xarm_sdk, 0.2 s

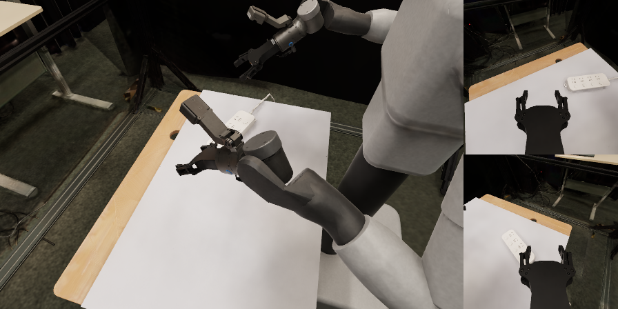R 434 -223 187, 72 39 -57, 48 -88 1, 72. L 448 160 186, 71 -32 -63, -43 -90 -3, 72. Camera 244 521 693, 18 -61 -77, -96 -28 0
right.set_servo_cartesian([433.8, -223.0, 186.7, 179.4, -55.2, 29.0])
right.set_gripper_position(850)
left.set_servo_cartesian([447.8, 160.4, 185.9, -177.2, -51.3, -27.8])
left.set_gripper_position(850)

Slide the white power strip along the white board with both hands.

right.set_servo_cartesian([421.4, -226.9, 170.1, 179.3, -54.2, 34.5])
left.set_servo_cartesian([442.7, 142.5, 174.6, -176.1, -49.2, -33.9])
